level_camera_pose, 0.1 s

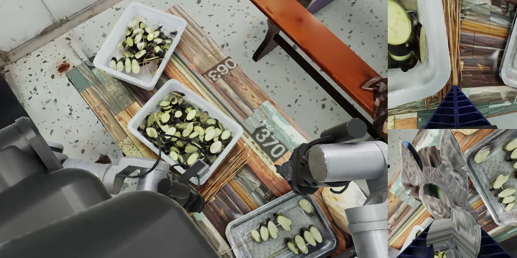R 264 747 146, 4 99 13, -10 14 -99, 46. L 14 888 89, 43 90 2, 69 -31 -65, 2. Camera 930, 0 94 34, 100 0 0
R566687287504599513490514401046 L504722272543590502569469435002

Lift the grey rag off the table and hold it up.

R566687287504599513490514401039 L504724272543590502569469435000
